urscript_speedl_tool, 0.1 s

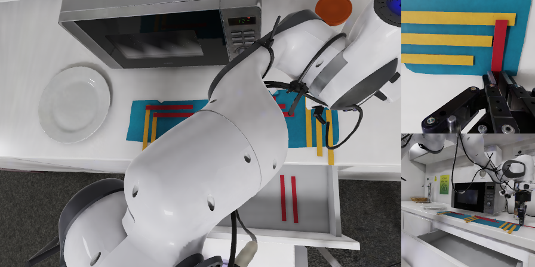R 209 698 236, 4 100 -2, 3 2 100, 12. Camera 714, -19 96 22, 98 20 0

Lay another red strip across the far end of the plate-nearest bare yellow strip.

speedl(in_tool([0.000, 0.000, 0.000, 0.01, 0.02, -0.03]), a=5)
rq_move(254)
